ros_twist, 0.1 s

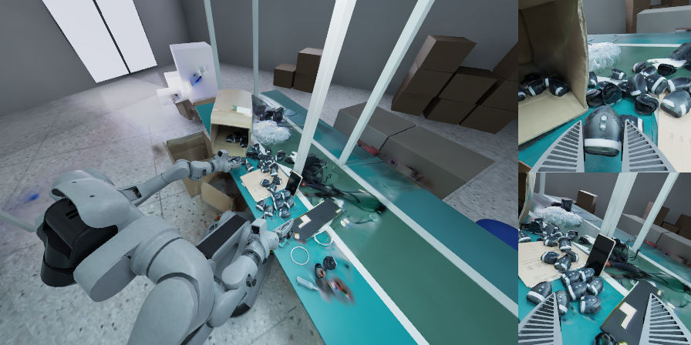R 356 -255 186, 92 1 -40, 14 -94 31, 119. L 641 174 103, 87 -7 -48, -14 -98 -11, 54. Camera -2 -358 871, 59 33 -73, 50 -87 1

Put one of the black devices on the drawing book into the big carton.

right_twist: {linear: {x: 0.000, y: 0.000, z: 0.000}, angular: {x: 0.00, y: 0.00, z: 0.00}}
right_gripper: {position: 0.119}
left_twist: {linear: {x: 0.032, y: 0.047, z: -0.001}, angular: {x: 0.00, y: 0.00, z: 0.09}}
left_gripper: {position: 0.050}
